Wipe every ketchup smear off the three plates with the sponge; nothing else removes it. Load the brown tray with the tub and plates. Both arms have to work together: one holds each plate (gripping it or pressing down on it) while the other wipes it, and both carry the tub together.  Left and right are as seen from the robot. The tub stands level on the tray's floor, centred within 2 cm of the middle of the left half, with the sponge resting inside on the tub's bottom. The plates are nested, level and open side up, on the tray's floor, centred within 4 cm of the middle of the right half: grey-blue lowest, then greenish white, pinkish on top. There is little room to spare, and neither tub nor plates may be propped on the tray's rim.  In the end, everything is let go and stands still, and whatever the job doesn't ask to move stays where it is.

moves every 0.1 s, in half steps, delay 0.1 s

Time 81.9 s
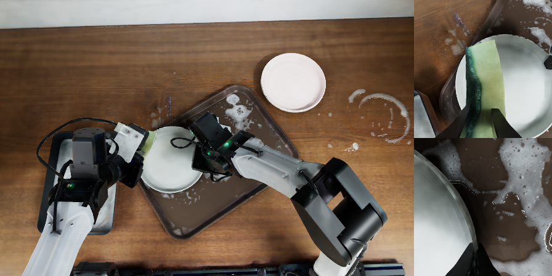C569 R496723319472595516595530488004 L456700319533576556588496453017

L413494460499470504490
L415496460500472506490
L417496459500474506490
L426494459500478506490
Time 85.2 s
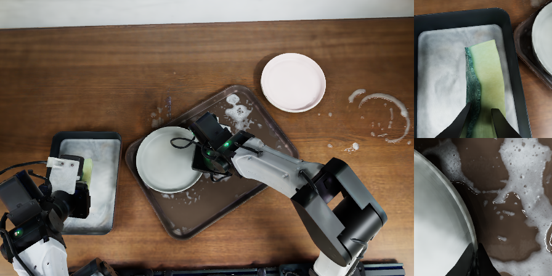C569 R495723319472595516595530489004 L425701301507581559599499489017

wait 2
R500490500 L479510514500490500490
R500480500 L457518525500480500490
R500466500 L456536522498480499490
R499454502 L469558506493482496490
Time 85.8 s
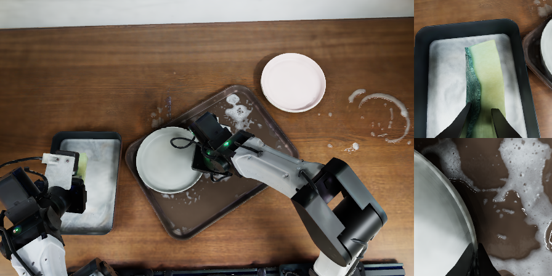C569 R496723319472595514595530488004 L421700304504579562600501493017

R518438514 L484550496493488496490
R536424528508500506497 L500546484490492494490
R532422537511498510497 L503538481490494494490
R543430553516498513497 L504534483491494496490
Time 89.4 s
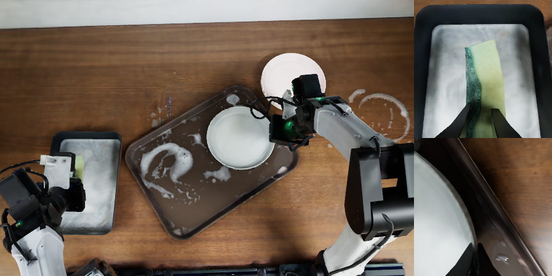C569 R543722336469595510595531495003 L418707304501581559600499499017

R500492508
R498494507
R497494505
R497494505
R497494503
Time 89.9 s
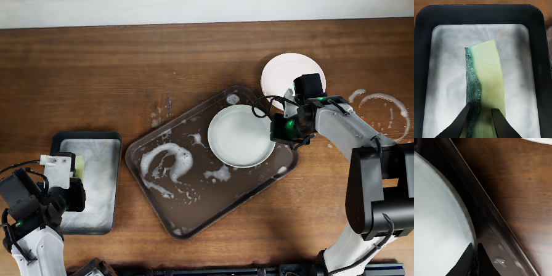C569 R543722337469594512595532495003 L418707304501581559600499499017

R497494503
R499494502
R499494504
R499496504
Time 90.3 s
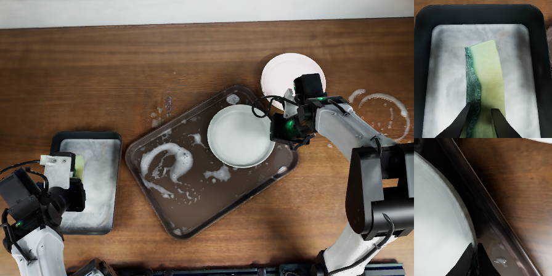C569 R543722337468594512594532495003 L418707304501581559600499499017

R499496504
R501496504
R501496504
R501496504
R499496502
R500496502
R500496502
R501500504501500498497 L500522502
R500504506503500497497 L499546502
R501508506 L503560497
R500512500 L506560492493500498490
R500516494 L505544495
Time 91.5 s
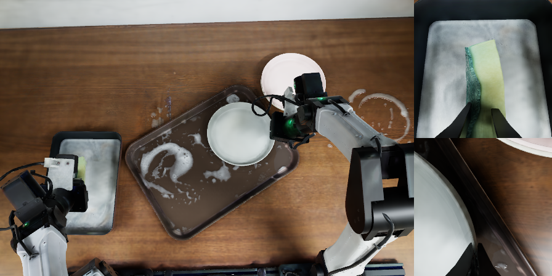C569 R543722338468594514594533496003 L418714305501580561600500499017

R502518491 L503532495
R501518489495500495526 L503522495
R503520487495500495526 L503516497
R503520487495500495517 L501512498496500499540
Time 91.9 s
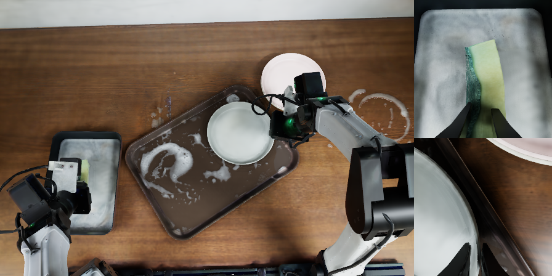C569 R543722339468593516594533496020 L418718305501580560600500500017

R502520485493500496500 L503512497496500499540
R502520483493500496500 L501510498496500499529
R502520485493500496500 L501508498
R504520484493502496500 L503508497
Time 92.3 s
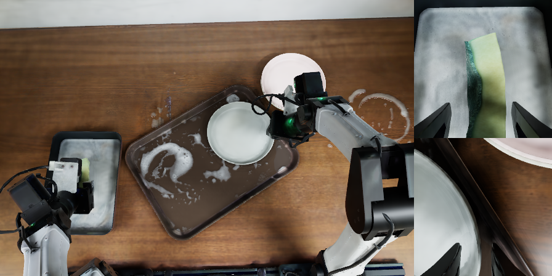C569 R543722339468593516594533496028 L418719305501580560600499500056

R505518486493502496500 L501506498
R504512491 L501504498
R500494498 L501504498
R499482502
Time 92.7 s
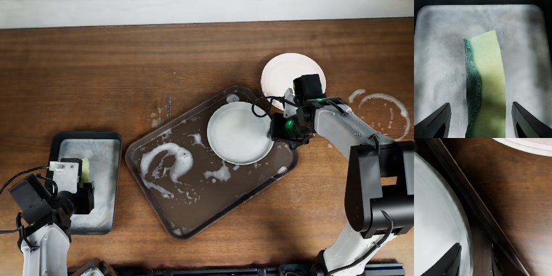C569 R544724338470594514595531495028 L418719305501580560600499500057

R498460509 L498492500
R496440517 L497482505
R495412528511498501500 L494464510
R496392532515498502500 L488444519507500504500
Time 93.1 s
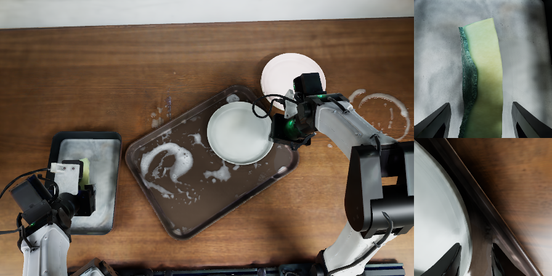C569 R544722335471595507595530492028 L419720303503583556600496500057

R495378530517498502500 L485430529512502507500
R518384545519504503500 L479412524510502508500
R541398556519508503500 L475398517508502506500
R553418555517510502500 L471390518510502508500
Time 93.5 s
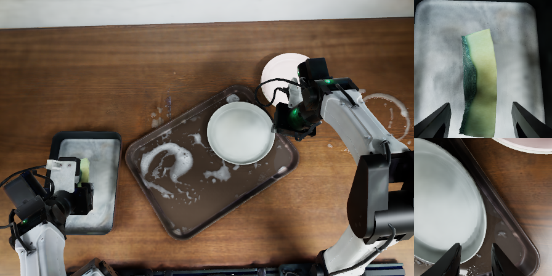C569 R545710338471595507595529491028 L419714302504584554600495500057

R566436555515512502500 L453406510503504505500
R568454555513510501500 L441430496492506500500
R572468554509510502500 L432448491487508497500
R573476551507510502500 L429456487485512498493
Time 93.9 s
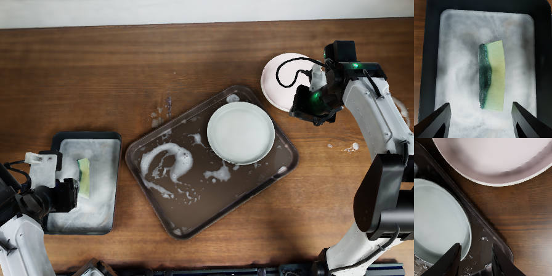C569 R556702345472595514594530483028 L413704300506588547600491503057

R574476553507510502500 L424458484485512498493
R572472554509510502500 L421460483485514500500
R572472554509510502506 L424470484485514500495
R573472551509510502506 L428480483482514501495
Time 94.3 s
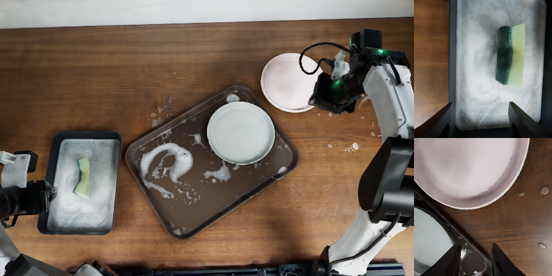C569 R569701352474595516592529474030 L403700295515593534598483503049

R573472551509510502500 L432486482479512499500
R567486553507510502500 L449510493488508503500
R557498554507508502500 L464528503498506509500
R547506546507508502500 L479536507502506508500
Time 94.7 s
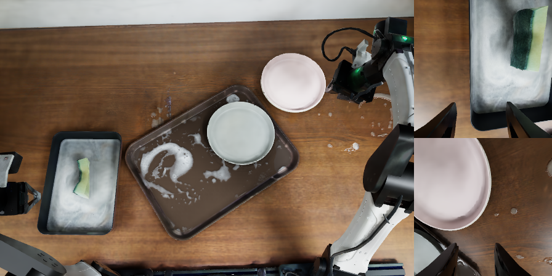C569 R581700360476595518590529466034 L395701293519595524598480501046

R531500533507504502500 L496534501
R517500527507502502500 L501522498
R506502525509500502500 L501508498
R502506524509500502500
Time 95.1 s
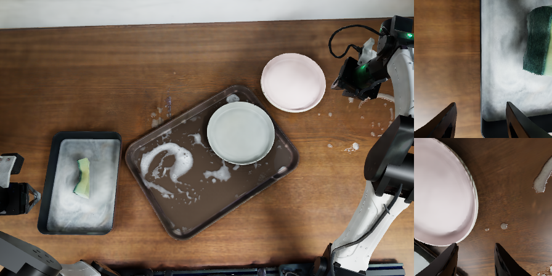C569 R585704363476595518588529463034 L393705293518596523598481500046

R499508521507500502500
R496512516
R493516512
R493516512
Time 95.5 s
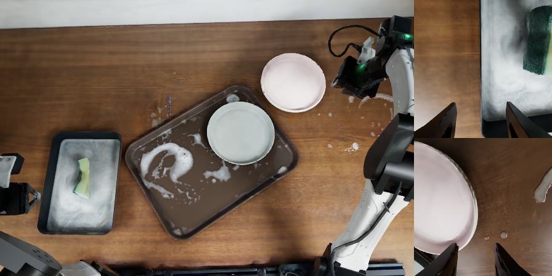C569 R586706366477595521589529464034 L393705293518596523598482500046

R492516510
R494514508
R495510505
R495504503
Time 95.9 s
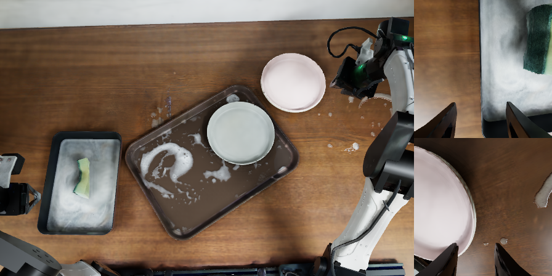C569 R586708367477595521588529463034 L393705293518596523598482499046

R495502503
R495502503
R495502505
R495500503
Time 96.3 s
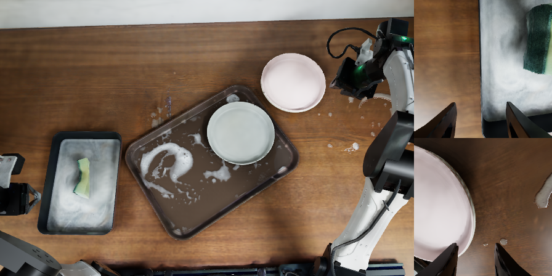C569 R586708367477595521588530463034 L393705293518596523598482499046

R495500503
R497500503
hold
hold
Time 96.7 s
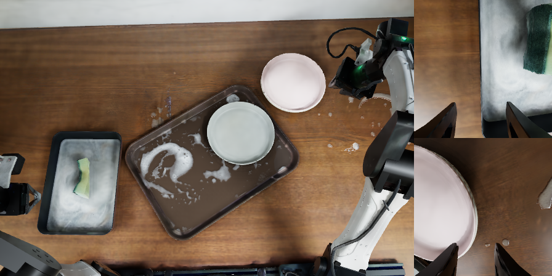C569 R585708367476595521588531464034 L393705293518596523598482499046

hold
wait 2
R493518506 L503522505
R486536512 L507538511
R485538504 L510536508
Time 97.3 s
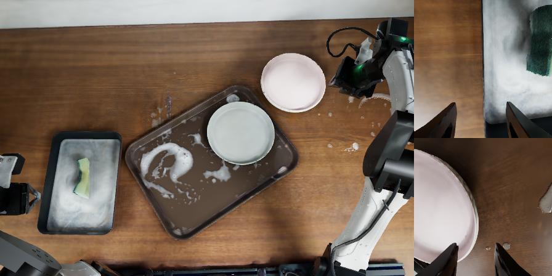C569 R586709369476594524588531464034 L393707294517596524599483499046

R481542499494500501500 L512532507
R486536502 L511528512
R490532502 L516528513
R491526498 L515520511
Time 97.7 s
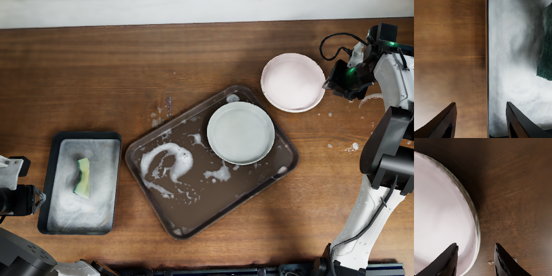C569 R583715370476594523588532464034 L393713294517596524598483499046

R491522496 L513516511
R491520498 L511514510
R492520500 L511516510
R493520498 L511512510
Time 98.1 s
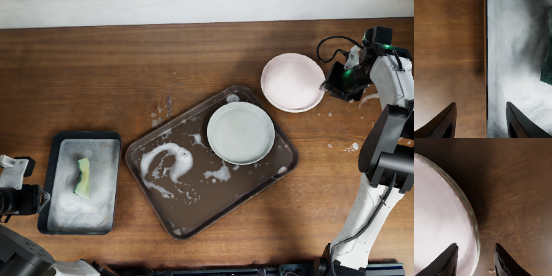C569 R583718371475594523588532464034 L394716295517596524598482500046

R493520498 L511512510
R493520498 L511514510
R493516498 L510510508
R495512495 L510506506
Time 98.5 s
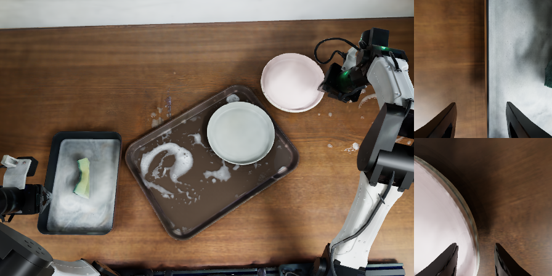C569 R582721371475594523588532464034 L394719296517596524598482500046

R497508495 L508500506
R497506495 L508500506
R497506495 L508500506
R497504497 L508500506
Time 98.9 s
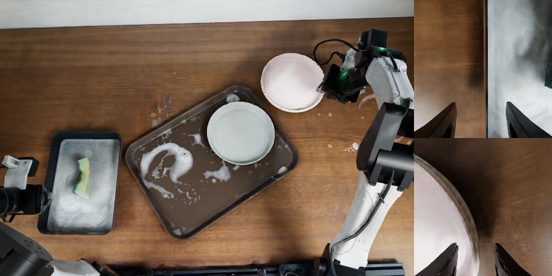C569 R582722371475594522588532464034 L395719296518596524598482500046

L503500505
hold
hold
hold
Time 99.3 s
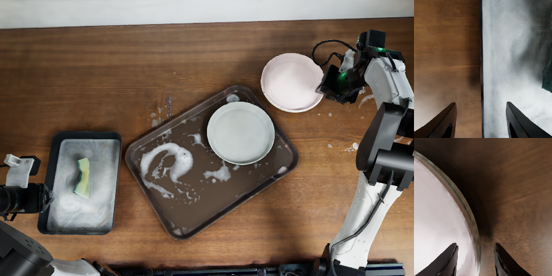C569 R581722370475594522588532464034 L396719297518596524598482499046

R502500500500500498480 L500500500498500500472
R502500500500500498480 L500498500498500500472
R502498500500500498490 L498498500500500500487
hold
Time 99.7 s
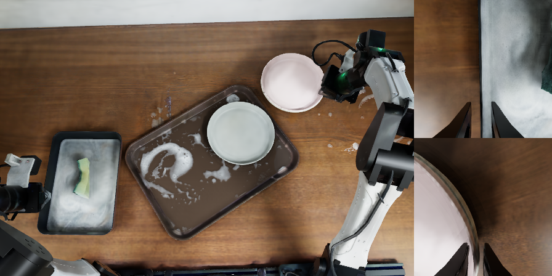C569 R581722370476595522588531464015 L396719297518596523598482499019

hold
hold
R500498500500500500485 L498498500500498500481
R499498502500500500485 L498498500500498500481
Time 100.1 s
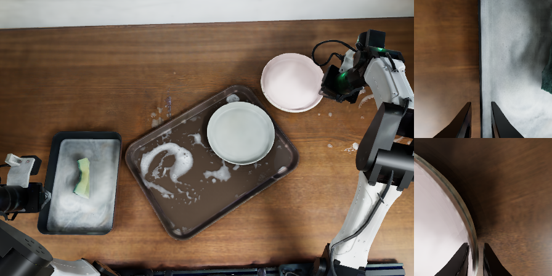C569 R581722370476595522588531464010 L396719297518596523598481499011

R500498500500500500494
R500498502500500500495
R500498502500500500495
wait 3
R500488502
R500478502
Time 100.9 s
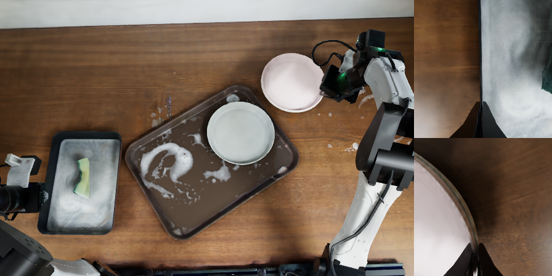C569 R581722370476595521588530464005 L396719297518596523598482499003

R501458504
R500438508
R500412515509498502495
R499392521513498501495
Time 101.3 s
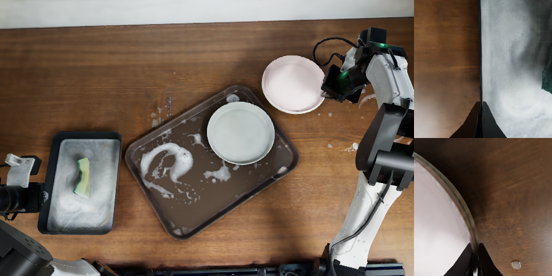C569 R582719368477596516588528462005 L396719297518596523598481500003

R497396521515498502495
R478410502515498502495
R457422478513498503495
R445422462513498503495
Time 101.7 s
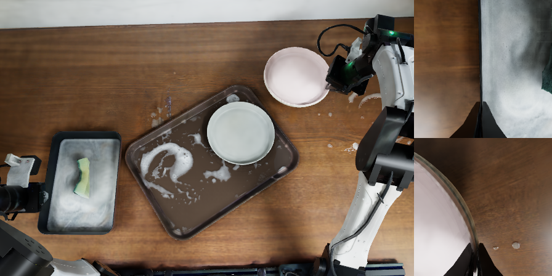C569 R581711368476596515588528462005 L396719297518596523598481500003

R438422458515500502495
R437430456517502502495
R437444446513502503495
R455454462511502503495
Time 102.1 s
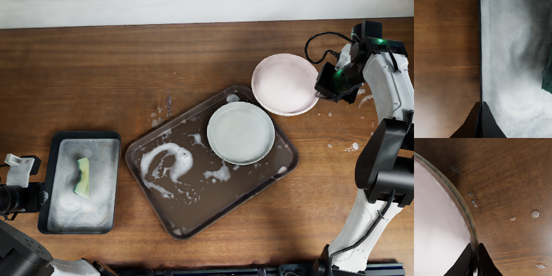C569 R571706359476596516589528463005 L396719297518596523598481500003

R455456462511502503495
R450456459512504505495
R439454446512502505495
R452452465514502505495
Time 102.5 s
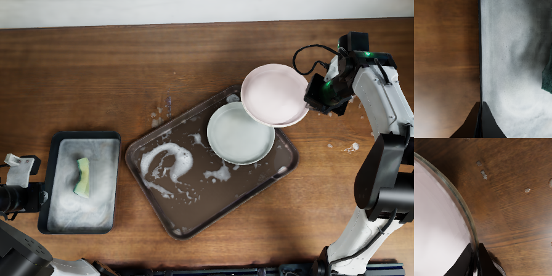C569 R563705351476596514589527463005 L396719297518596523598481500003

R451456463514502505495
R450462457512504505495
R440464443509502504495
R453462462512502505495
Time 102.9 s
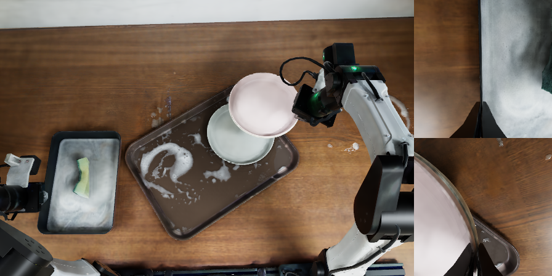C569 R555703343476596515589528464005 L396719297518596523598482500003

R456474466512504505495
R458488465512504505495
R456496458507504504495
R463490468508504506495
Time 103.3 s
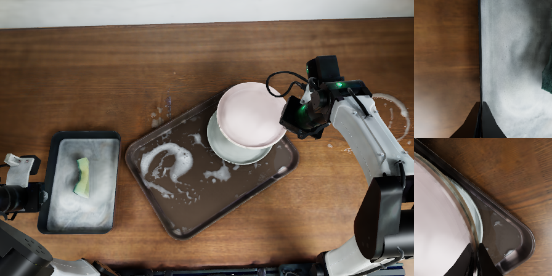C569 R547704336476596515589528464005 L396719297518596523598482500003

R480494485510504506495
R491498496512504505495
R495502497509502504495
R495500497509502504495
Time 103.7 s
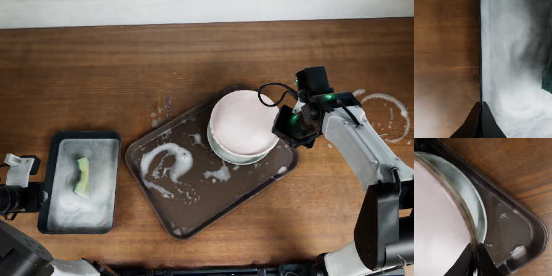C569 R544708333476596515589528463005 L396719297518596523598482500003

R494498500509500504495
R494498500509500504495
R494498500509500504495
R494500500507500504495
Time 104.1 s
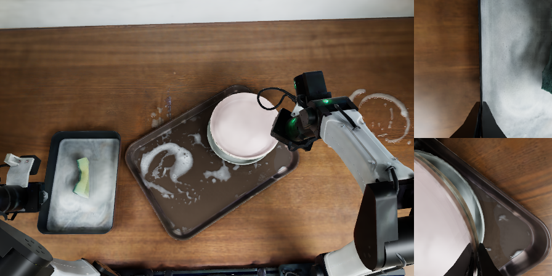C569 R544710332476596516589528463005 L396719297518596523598482500003

R493498498507500504495
R494494500507500504495
R494492500505500505495
R496488501507500504495
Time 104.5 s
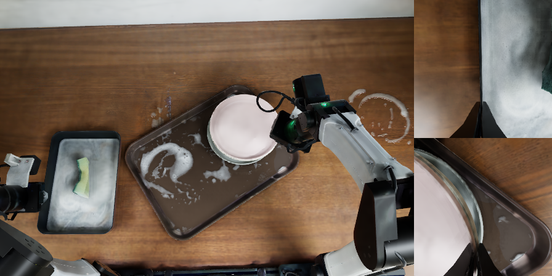C569 R544712332476596517588528463005 L396719297518596523598482500003

R494488501507500504495
R494488501507500504495
R496486501507500504495
R496486501505500505495
R495484503505500505495
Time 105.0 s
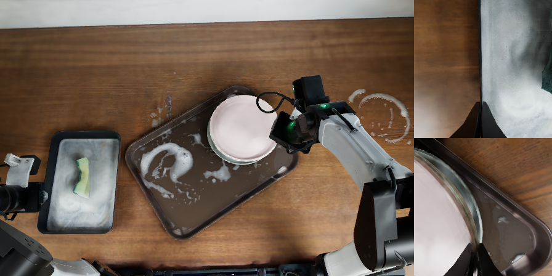C569 R544712332476596517588529463005 L396719297518596523598482500003

R495484503505500505495
R496490501
R498496500
hold
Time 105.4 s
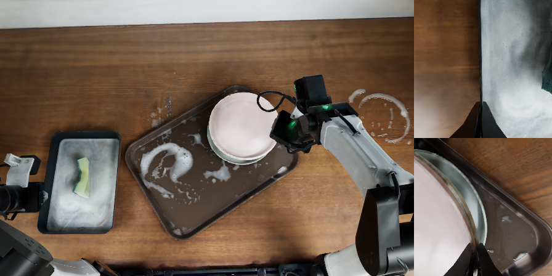C569 R543710332475595520588531464005 L396719297518596523598482500003

hold
hold
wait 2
R498516499
R495528497500498502495
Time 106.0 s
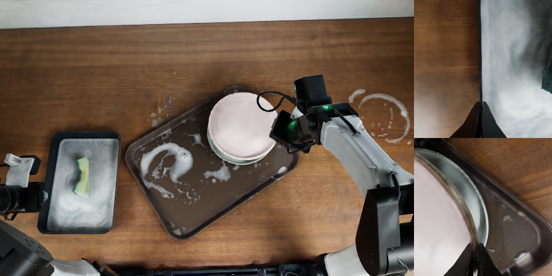C569 R543710332474594520588532464005 L396719297518596523598482500003

R494536493499500504495
R496530491
R498528492494500501495
R499528496
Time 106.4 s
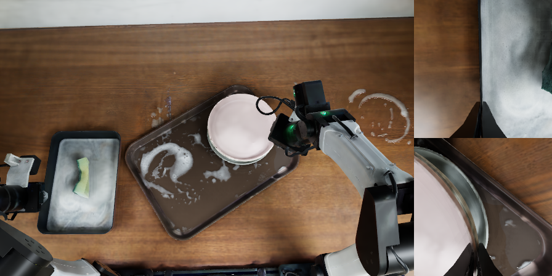C569 R542713332472593522587534465005 L396719297518596523598482500003

R499532496
R500532494492500500495
R502534491492500500495
R500534494492500500495
